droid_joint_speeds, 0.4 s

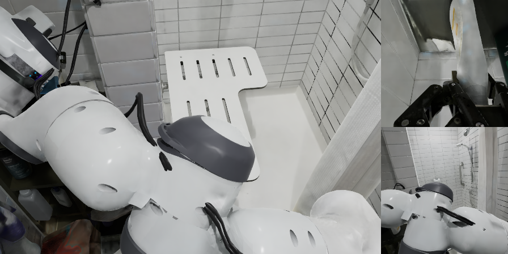R joints -84 -53 116 -73 21 126 45, 526 623 306, 58 0 -82, -1 100 0, 39. Camera -152 279 877, 63 -2 -77, -3 -100 0

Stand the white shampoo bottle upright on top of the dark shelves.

[0.00, -0.02, 0.01, -0.02, 0.01, 0.03, 0.00, 1.00]
